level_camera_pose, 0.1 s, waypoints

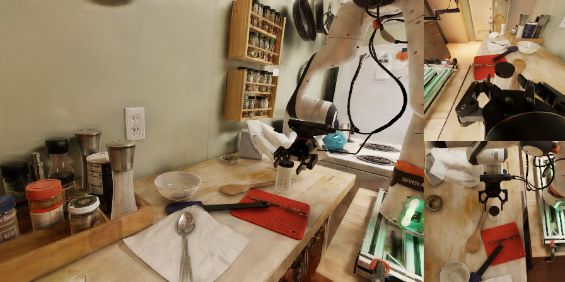R 268 245 671, -63 40 -66, -72 0 69, 76. Camera 323, 1 23 97, 100 -5 0
R567561418437540434428500569076

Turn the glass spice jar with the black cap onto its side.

R565565415438542434427500568072
